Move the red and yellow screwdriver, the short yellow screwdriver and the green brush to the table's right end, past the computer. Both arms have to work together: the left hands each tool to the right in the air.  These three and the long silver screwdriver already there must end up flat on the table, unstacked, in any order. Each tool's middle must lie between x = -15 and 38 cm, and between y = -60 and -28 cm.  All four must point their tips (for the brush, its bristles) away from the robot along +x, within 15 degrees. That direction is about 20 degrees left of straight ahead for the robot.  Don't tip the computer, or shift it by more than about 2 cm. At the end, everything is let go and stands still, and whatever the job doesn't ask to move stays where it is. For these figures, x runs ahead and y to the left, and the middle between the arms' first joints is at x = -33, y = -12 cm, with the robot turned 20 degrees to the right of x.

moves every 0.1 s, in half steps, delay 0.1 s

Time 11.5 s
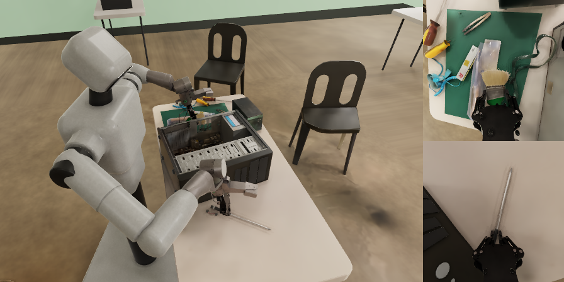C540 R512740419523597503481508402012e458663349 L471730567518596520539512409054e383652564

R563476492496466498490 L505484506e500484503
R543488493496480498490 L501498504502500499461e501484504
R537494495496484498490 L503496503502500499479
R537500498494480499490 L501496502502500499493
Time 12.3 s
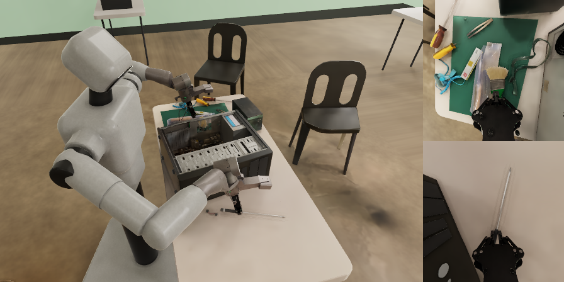C540 R523737417522597505506504400012e462658351 L471727568519596521539512409000e382650564

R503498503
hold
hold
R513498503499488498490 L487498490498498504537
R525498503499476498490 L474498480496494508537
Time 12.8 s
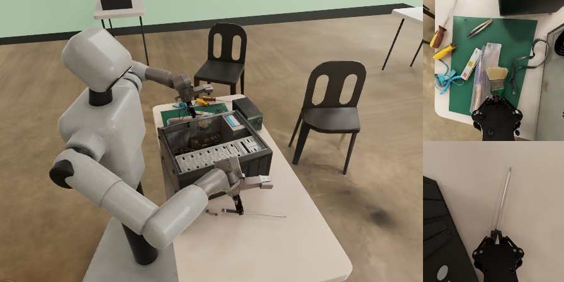C540 R524737417522597505508504400012e462657352 L471727567519596521540512409004e382650564

R532498502499472498490 L466500474498492510529
R528498500497476500490 L464502475499494508510
R524500501497480500490 L468502477498496507500
R517500502499486498490 L476502483498496507500
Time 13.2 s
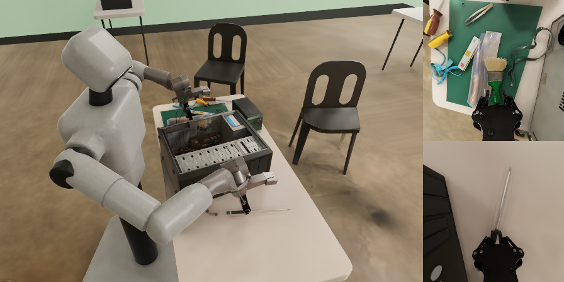C540 R530737418521597508526502404012e464656354 L464727562512597520543512411036e381648564

R514500501499488498490 L483504488499496506500
R514502501499486498490 L485504491
R514502501499488498490 L484506490498498504500
R510502500498492501490e509478508 L487506493
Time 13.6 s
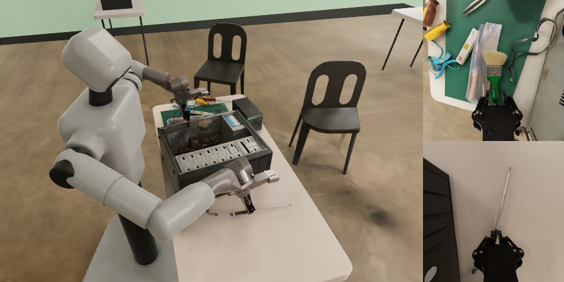C540 R533737418522597509536501407012e465655356 L461728560509598519545513412037e380647564

R508500501498492501490e510472510 L488506494500498503500
R513498497499492498490 L488506494500498503500
R512500498499492498490 L488506494500498503500
R508502501499492498490 L488504494500498503500
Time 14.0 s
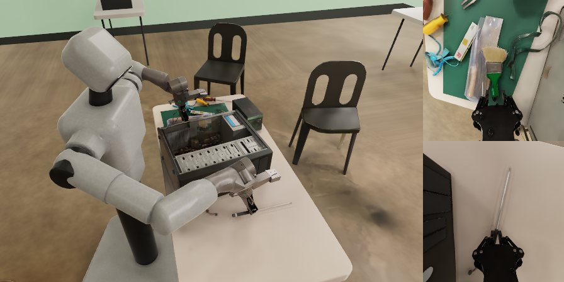C540 R534737418521597510541501409012e466652357 L459729559508598518546513412037e380647564

R504500502e507480505 L492504496
Re505482503 L496502498
R503496497
R500498503
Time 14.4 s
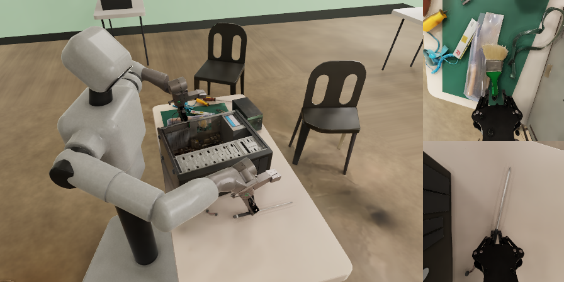C540 R535738418521597510544500410012e467649358 L458729558506598518547513413037e380647563

R498498504
hold
hold
hold
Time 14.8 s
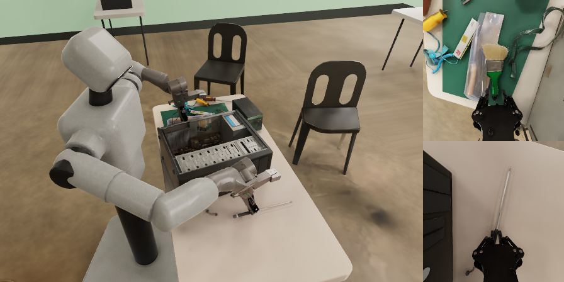C540 R535738418521597510544500410012e467649358 L458729558506598518547513413037e380647563

hold
R500504500 L498510501
R502510499 L497518505501502502500
R500516497 L498536507
R497518497e505490509 L502548509
R497516497500502503490e505486509 L501546507
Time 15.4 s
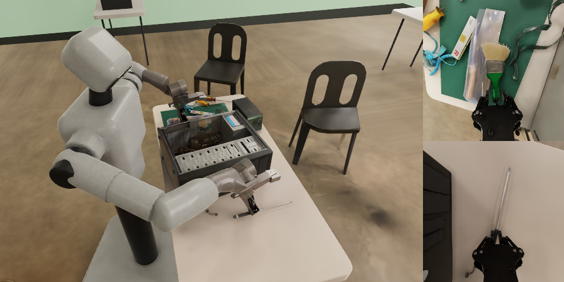C540 R535739418521597511544500410011e467650359 L458734559506598519546514412037e381647564

R502510493 L502538506e504522499
R503506495500500500523 L503524503498500501485e500522497
R500504497500500500523 L501512502497500500485
R500504497500500500518 L503504503499500498468
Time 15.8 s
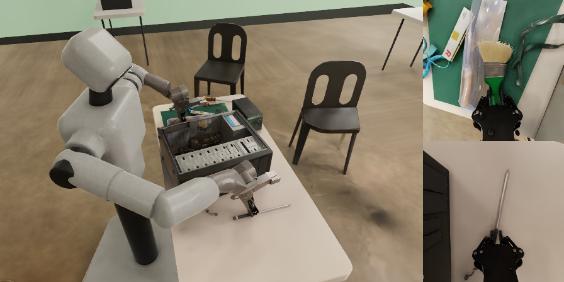C540 R535741418521597511544500410022e468648360 L458741560505598518546514412029e382650564

R500504497e503490503 L501502502500500500475
R499504496e503490503 L500502500500500500476
R502500496 L500502500500500500476
hold
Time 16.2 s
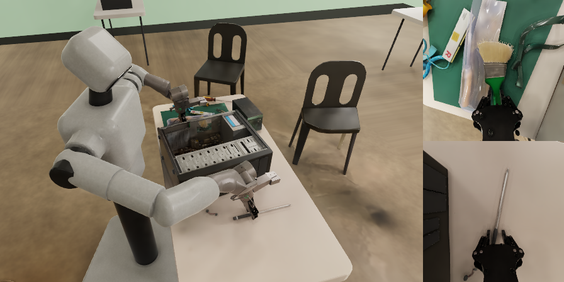C540 R535741418521597510544500410032e468647360 L458741560506598518545514412025e382650564

R500476500 L498476501
R498452501 L498452501
R504434499 L505436503
R503432497 L505434503
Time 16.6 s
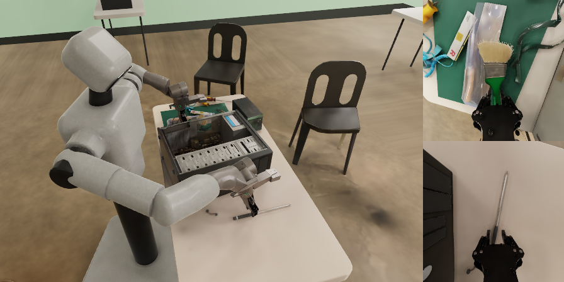C540 R534736418520597510544501410032e468644359 L457735560505598518546514412025e380650563

R503458497e500464497 L504460505
R504484499e503476503 L504486505e500484503
Le503486503
hold
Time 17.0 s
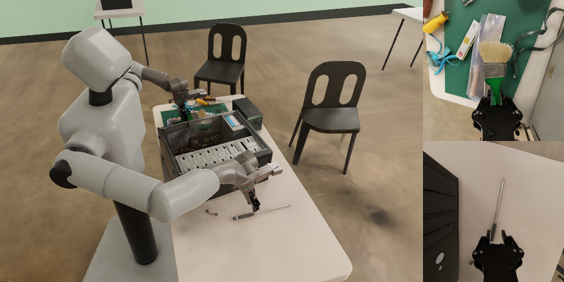C540 R535729418521597510544500410032e468639358 L458729560505598518546514412025e379647563

hold
hold
hold
hold
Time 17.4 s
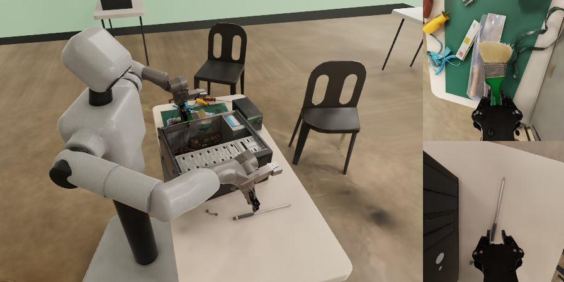C540 R535729418521597510544500410032e468639358 L458729560505598518545514412025e379647563

hold
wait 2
R497470513516502500515 L526476500494500487490
R493438526528504500515 L552452501487502472490
R497418528536504497510 L571438505482502465490
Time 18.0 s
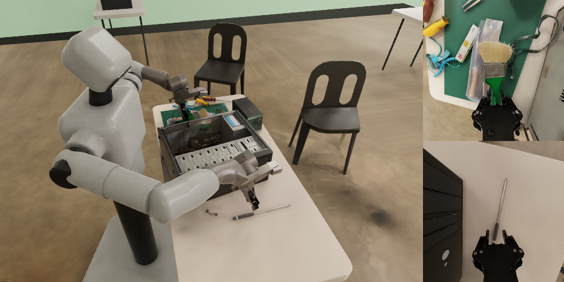C540 R534726420520596517543507410041e467638355 L461726560512598515545508411025e378648562

R495416532537502495500 L575436506482502465490e486510489
R495418532537502495500 L578432504482502465490e495506497
R493416536537500495500 L571432502483504470490
R493416542536500494500e477490465 L572428493482506468490
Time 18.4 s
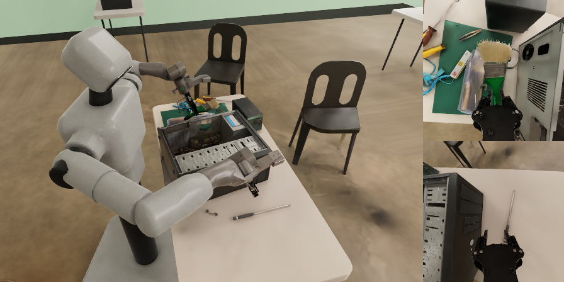C540 R533711426522590538542527413047e462636347 L475715559532595503542488410025e375650560

R492418545536500494500e478494469 L573424485479508468490
R489420547536498494500 L568422479479510468490e509502505
R488422548536498494500 L565420473478510469490e510488510
R483426555535498495500 L556424467479512474490
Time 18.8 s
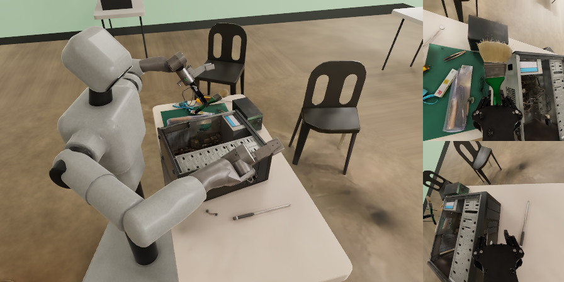C540 R532693437526573563545549425047e458635340 L491697554555582484529464412025e377654560

R481430559535498495500 L551422461479514474490
R478432562536498494500 L549420453477514475490e516494510
R476436563537498495500e492538493 L547418449477516475490e516482513
R473440565537496495500e496542498 L538426449477518478490
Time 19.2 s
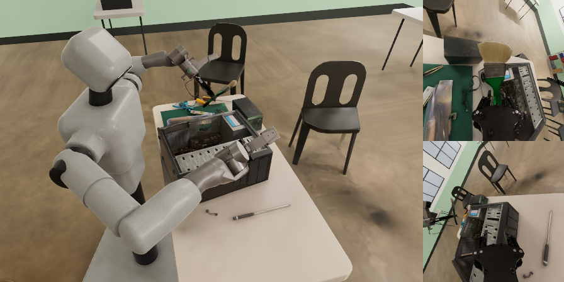C540 R529679448528556578547562438047e456638338 L500683546565569468514447416025e380654562

R472444567537496495500 L534428447477516478490
R469448566536496497500 L530428442475518479490e520492512
R467448571536496497500 L528428436475520479490e521482514
R467450571536496497500 L525438441476520483490
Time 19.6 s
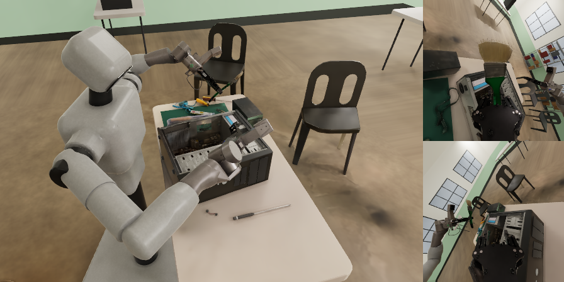C540 R524665463528529591551576460047e456646339 L508666532569548446491431428025e385653565

R467452571536496497500 L522438438475522482490
R469454569536496499500e509558534 L521438440475522482490
R467456568536496499500e509562539 L519440438475522485490e537482517
R469454566538498500500 L518444439476524486490e542474517
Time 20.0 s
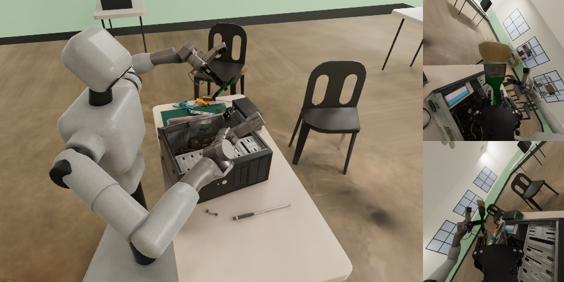C540 R519655477527504596554582481047e458654345 L512653519564528428471422444025e391652567

R469456566538500503500 L516452441477526488490
R471460562535500502500 L516456443476524489490
R474464557532500502500 L516456446477522490490
R481472546528500503500 L513466456482518494490
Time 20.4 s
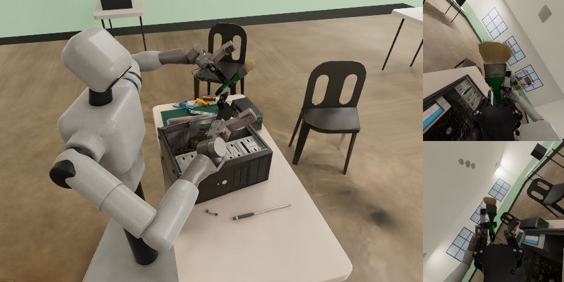C540 R514645489527479594554584503047e460664354 L515642507552508415455418465025e401648570

R484476541525500503500 L512472464485516494490
R490480532521502501500 L509478472486514496490
R491482528517502502500 L510484477489512496490
R496490514508500501500 L506490488495506497490
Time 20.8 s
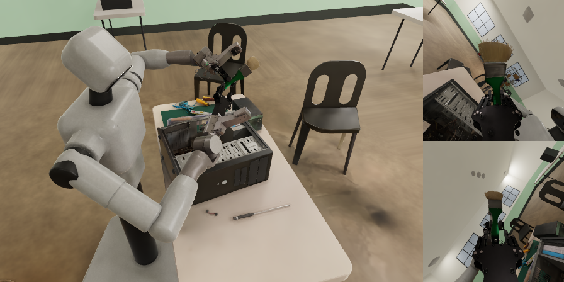C540 R511640497528464589553583517047e461670363 L517636500542497409448417479025e408645572

R498496504 L503498497
hold
hold
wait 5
R500502500500500500460
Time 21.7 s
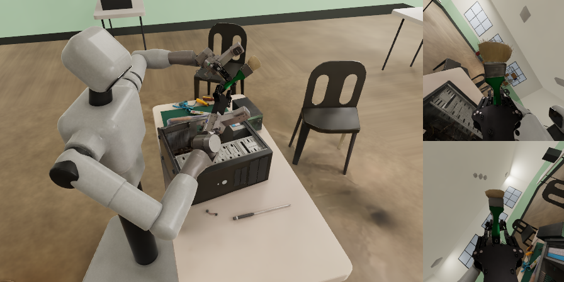C540 R510639498528462588553583519047e461672365 L517636499540495409447417481025e410644572

R500502500500500500460
R500500500500500500465
R500498500500500500476
R500498500500500500476
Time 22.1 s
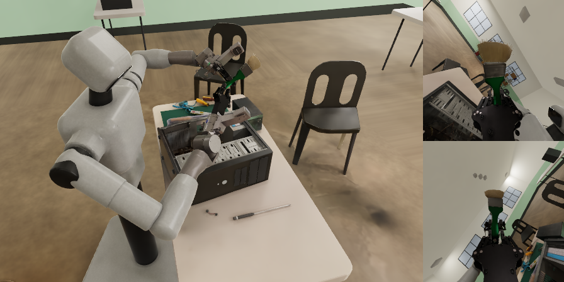C540 R511640498529462588553583519025e461672365 L517635498540495408447417482025e410644572

R500500500500500500476
R500500500
R500498500
hold
R499498498
R497498500 L501500502501498502516
R497498500 L501500502501498502516
R497498500 L500500500500500500514
L496498495
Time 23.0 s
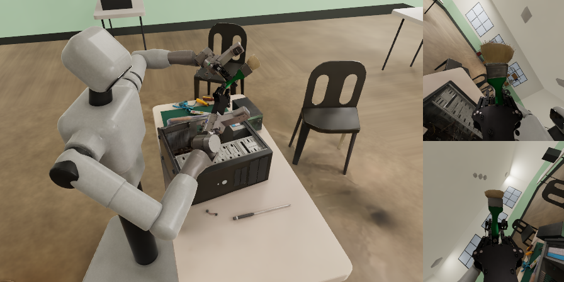C540 R510639498528462588553583519025e461672365 L518636499541496409448417480037e410644572

L497498497
L497498497
hold
R505506491497502500490 L498506510502498499500
R509508480492504499490 L495510522504496499500
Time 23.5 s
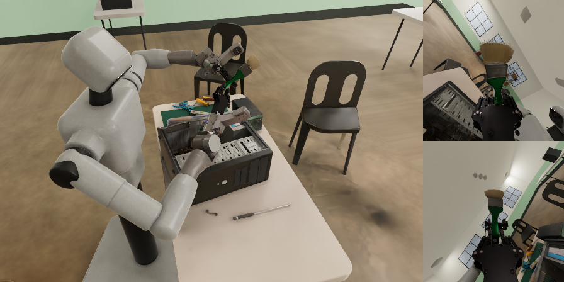C540 R510639498528462588553583519025e461672365 L517635499541495409448417481040e410644572

R514518466486504499490 L494524543510494500500
R516524456482506497490 L495536558516490497500
R522528454480508498490 L498538561513488497500
R517530455480506498490 L497538559513490497500
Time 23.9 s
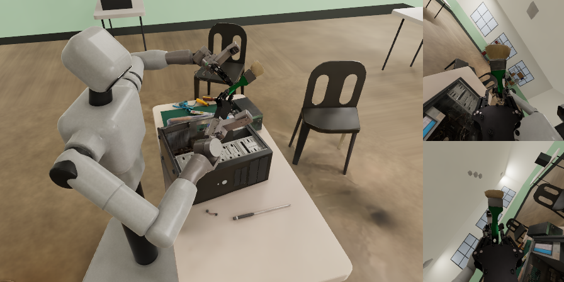C540 R514643490532470590554584508025e460669357 L516642507545503411448420471040e406647571

R516532453480506498490 L497544559514490499500
R517534455480506498490 L498542558514490499500
R516534456480506498490 L498544558514490501500
R517536455479508499490 L497544559515488503500
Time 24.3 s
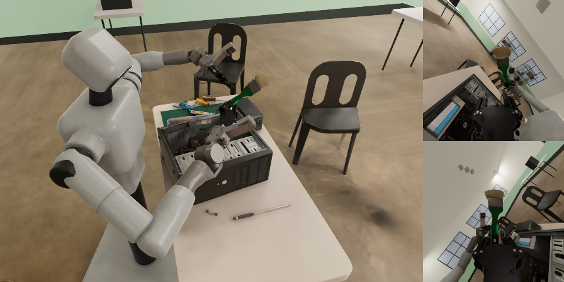C540 R518650481535482592555583495025e457665349 L516651518551512415449425459040e401649571

R516536456482508500490 L495544558516490500500
R514536457482508500490 L495544558516490500500
R516540456479508499490 L495546561515490503500
R514536457479506499490 L494544559515490503500e483492498
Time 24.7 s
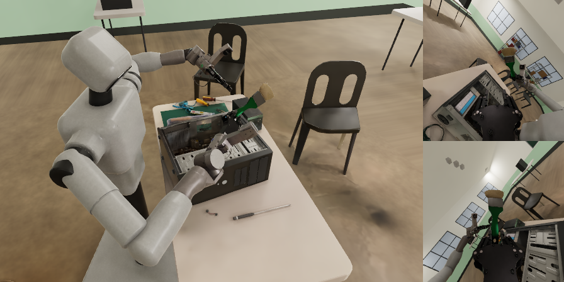C540 R521656473540493591555582482025e454662343 L515659528556521420452429448040e398650570

R513536456480506501490 L494544559515490503500
R513540456480508501490 L492546560518492503500
R513540456482508500490 L493544558517492502500
R512540457482508500490 L493542558515492503500
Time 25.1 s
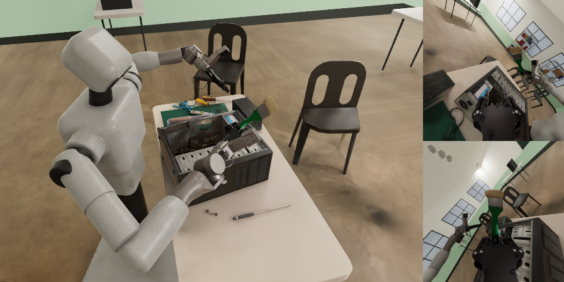C540 R524665463546507589554577466025e451658337 L514669541560533427457436436040e395648569

R513540456480508501490 L489544560517490505500
R512540457480506501490 L491542562517490505500
R512538457480506501490 L489542560517492505500e495512497
R512542457480508501490 L489544560517494505500e497514497
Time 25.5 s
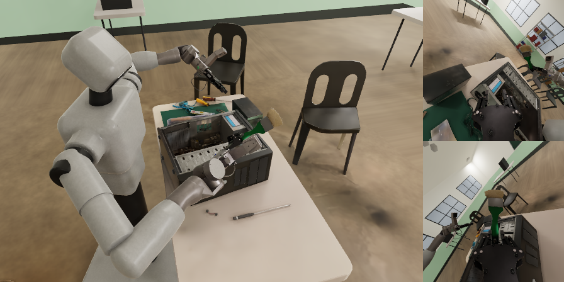C540 R527673455550519584552572453025e448656333 L512678553563544436463444426040e393648569

R510540458480508501490 L490538557515492503500
R509542457480508501490 L489538560517492505500
R509540457480508501490 L486542563518492506500
R507542458480506501490 L487540560518494506500
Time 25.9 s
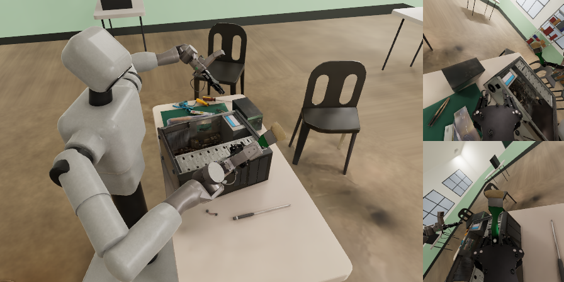C540 R530681446555531578548565441025e445653330 L510687565564553445469453417040e392649568

R507542458480506501490 L485540558518494506500
R509544457480508504490 L487540560518494506500e502510499
R507542458480506504490 L487540560518494506500e502514499
R507540458480506501490 L487536557517494505500
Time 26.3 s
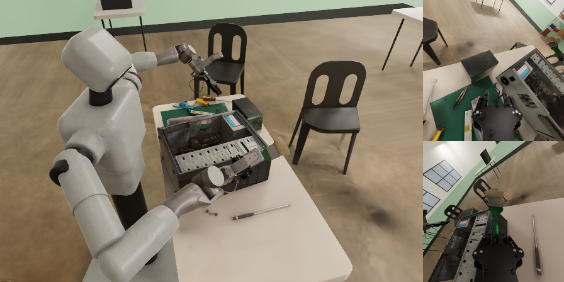C540 R531690437558542570544556430025e444652328 L507695577564563456474464411040e392649568

R509542454480508501490 L482538561518494506500
R506544457480508504490 L482538561518494506500
R507544458480506504490 L481538562519496508500
R507544458478506502490 L481540562519496508500
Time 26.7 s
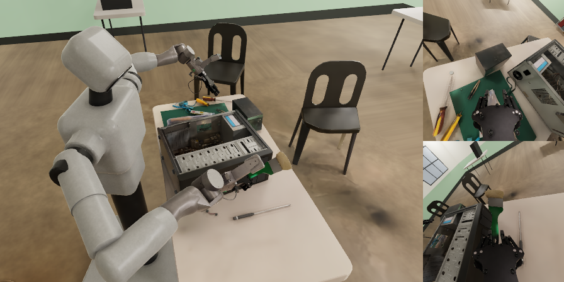C540 R533697430560551562541547422025e443651327 L504701587563569465478473406040e392649568

R508544455478506502490 L481538562518496509500e506510501
R504546458481506502490 L479538560518496509500e507512499
R506546454478506502490 L484532559517496505500
R503548456480506504490 L482534561519496505500
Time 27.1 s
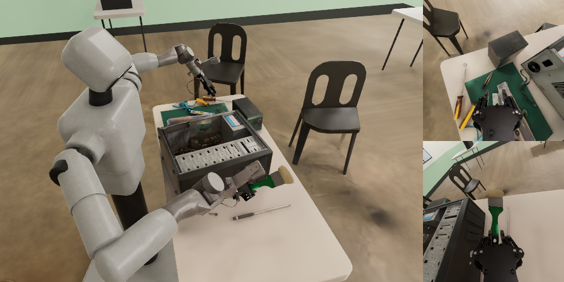C540 R534707420562561550537534414025e442650327 L500710601559578478482486403040e394649569

R504546458480506504490 L478534562519496508500
R503548459478506502490 L476534563519496508500
R503546462478504502490 L476534563519496508500
R499548464480504504490 L474534563519498508500
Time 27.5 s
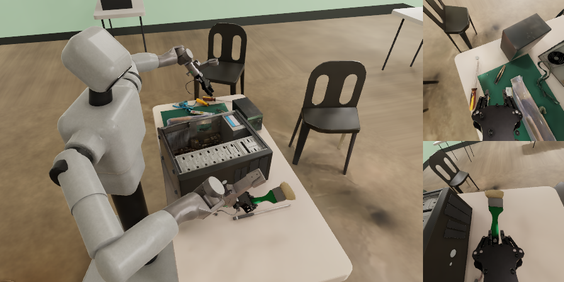C540 R535716412563568538532522408025e443650327 L496716614556582491485500401040e395649569

R499548464480504504490 L475532559518498509500
R499544470481502502490 L476530553516496507500
R498532478488502502490 L483520537512498506500e504510499
R497528484491502502490 L486518530509500505500e504510499
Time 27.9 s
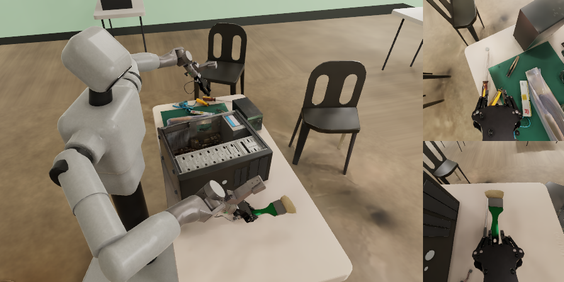C540 R535723405562573528530510405025e444651328 L492722625552585502486511402040e397648570

R499526486491502502490 L490512526507500502500
R498524488491500502490 L490512526507498502500
R498520491491500502490 L492510522507498502500
R499518493493502501490 L493510516505500503500
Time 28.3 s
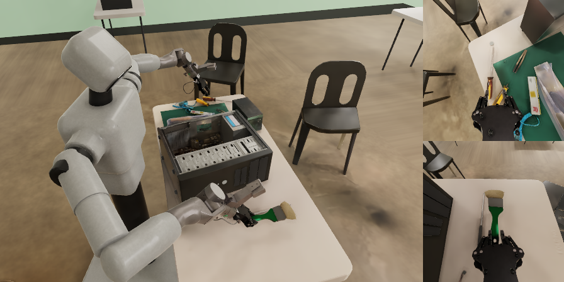C540 R535728402562575523529505405025e445652329 L490724630550586507486516402040e398649570

R499514496 L493508513
R499512496496500501490 L494506512504500502500
R499512496 L494506512
R499512496496500501490 L496506511504500502500
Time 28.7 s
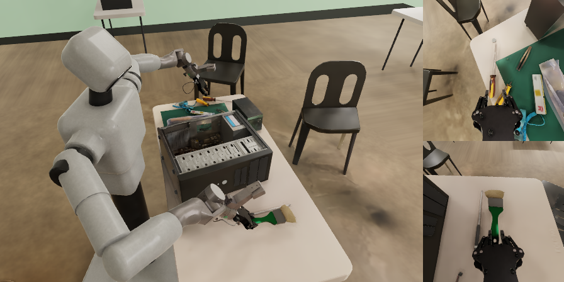C540 R535730401562576521529503404025e446652330 L489726632549587509486518403040e399649570

R498512494496500501490 L496506511
R497508497 L498502507
R499506498 L498502504
R500504500
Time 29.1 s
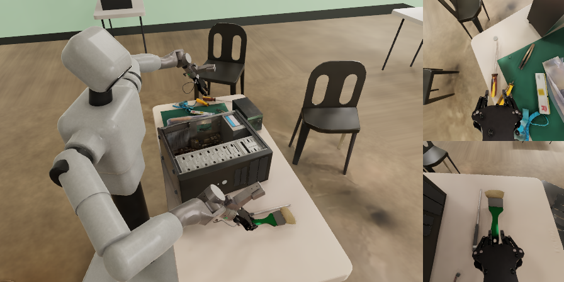C540 R535731400562576519529501404025e446653330 L488726634548587511486520403040e400649570

R500504500
R497504500
R497504500
hold
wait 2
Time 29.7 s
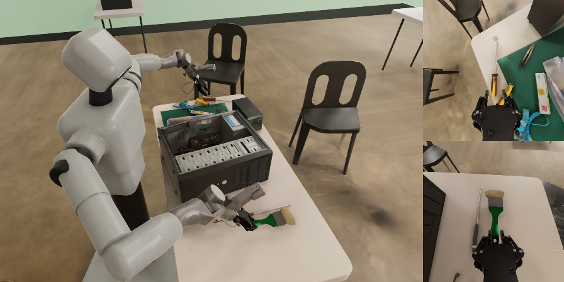C540 R535731400562576519529501404025e446653330 L488727634548587511486520403040e401649570

hold
R500516500500498500490 L512518506502506499500
R500530500500494500490 L526538513502510499500
R497538500498494501490 L524550514501508502500
R499534498498494501490 L521548514
R498528501 L518542509
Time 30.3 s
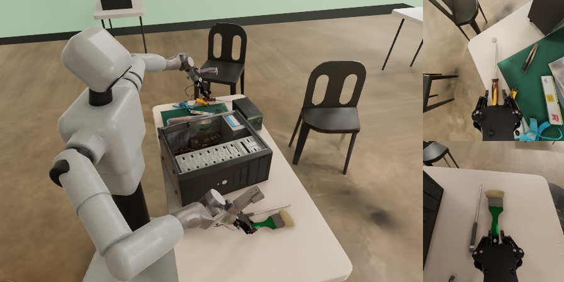C540 R535736400561576520532500405025e446654331 L493732635551586508481520404040e408648571

R500524497501496502490 L513534507
R497518500501498502521 L507522505503502503482
R497510500501500502521 L505510503501502502482
R497504500500500500518 L506502501500500500466
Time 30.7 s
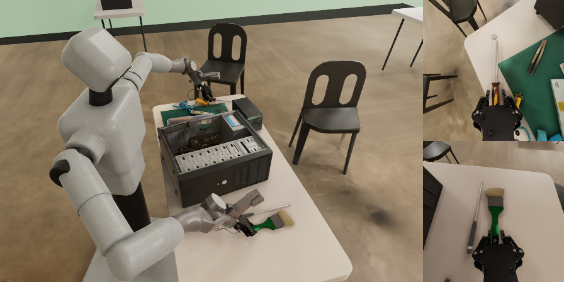C540 R535740400560577522535500406033e447655332 L496739637549587508480521404030e417647572

L503500500499500498475
L499502498500500500476
L499502498500500500476
hold
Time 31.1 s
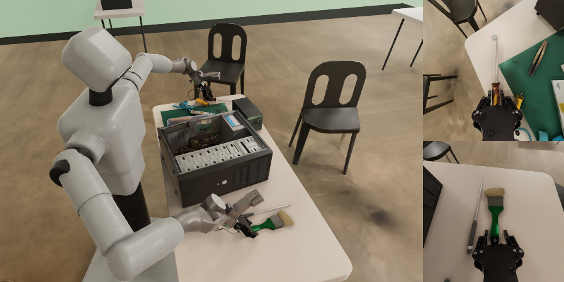C540 R535741400560576522535500406044e446655332 L496739637550586508480521404025e417648572

R500476500 L500476500
R500450500 L498452501
R507430499 L500438500
R507428499 L499438498
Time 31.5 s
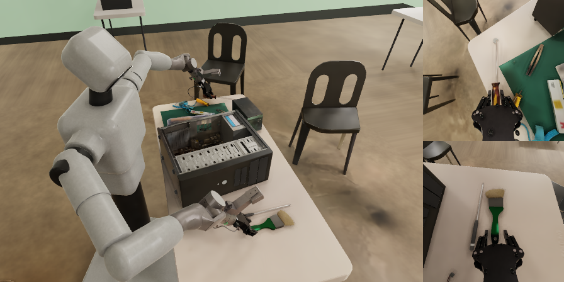C540 R534736400560577522535500406044e446653330 L496734637549587508479521404025e415645572

R504454499 L504458499
R504480499 L506482498
R502496499
hold
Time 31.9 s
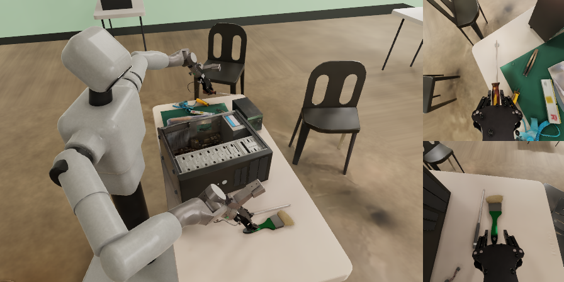C540 R535728400560576522535500406044e445650329 L497727637550586508480521404025e411646572

hold
hold
hold
R501486507506500501500 L510484477490500498490
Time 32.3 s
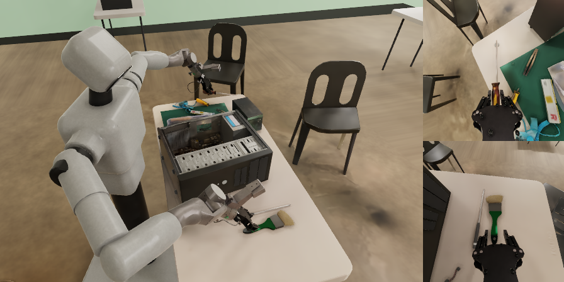C540 R535728400560577522535500406044e445650329 L496727637550586508480521404025e411646572

R499476514510498500500 L520466455479502494490
R500476516510498497500 L526460456481502492490
R498462532519498498500 L532452441477502490490
R495446551527496499500 L538442420469504487490
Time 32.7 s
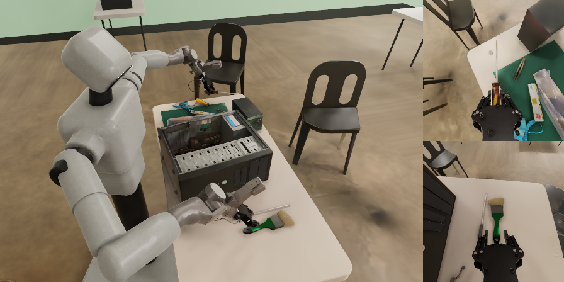C540 R534724403561574528535506407044e444650328 L500721628552585497480509403025e410646572

R495436561530496496500 L544432408466504484490
R495436563530496496500 L542432409466504484490
R490438567530494496500 L540430406468506482490
R490438567530494496500 L535432407469506484490
